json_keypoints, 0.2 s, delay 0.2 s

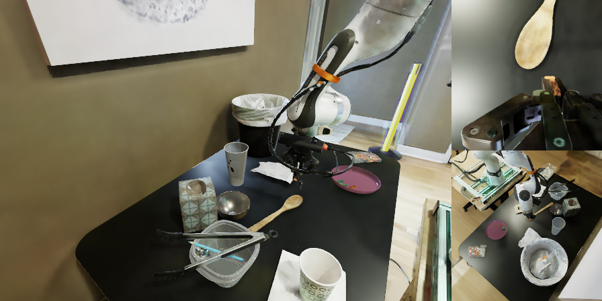R 487 -94 89, -1 14 -99, 98 17 2, 8. Camera 224 581 567, 60 -65 -47, -75 -66 -3
{"arm": {"points": [487.4, -110.1, 208.3, 472.7, -96.1, 89.2, 500.4, -91.3, 89.7]}}

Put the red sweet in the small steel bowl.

{"arm": {"points": [515.6, -50.2, 219.1, 502.5, -25.8, 101.6, 529.8, -24.0, 102.1]}}
